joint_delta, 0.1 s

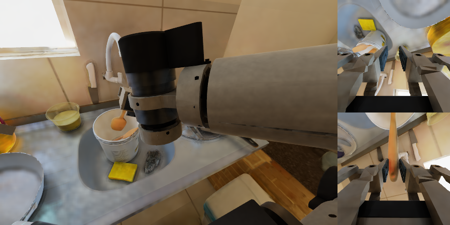R joints 67 123 118 64 -72 38 -63, 568 -79 237, 93 -3 -37, 17 92 36, 20. L joints -85 67 56 -94 29 -53 -5, 512 237 219, 45 -29 -85, 47 88 -5, 23. Base. Head -24 39. Camera 159 -20 484, 69 -35 -63, -39 -92 8

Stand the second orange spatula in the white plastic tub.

R386500565488309579620480 L500500500500500500500501
